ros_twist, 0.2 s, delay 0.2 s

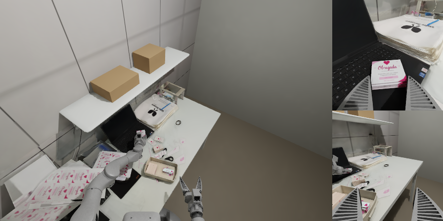R 347 -258 236, 94 0 -33, 0 -100 -1, 119. L 824 133 33, 83 6 -56, 7 -100 0, 80. Camera -63 -61 1311, 70 -3 -72, -1 -100 3

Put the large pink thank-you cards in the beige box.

right_twist: {linear: {x: 0.000, y: 0.000, z: 0.000}, angular: {x: 0.00, y: 0.00, z: 0.00}}
right_gripper: {position: 0.119}
left_twist: {linear: {x: -0.025, y: -0.006, z: 0.111}, angular: {x: 0.00, y: 0.00, z: 0.00}}
left_gripper: {position: 0.062}
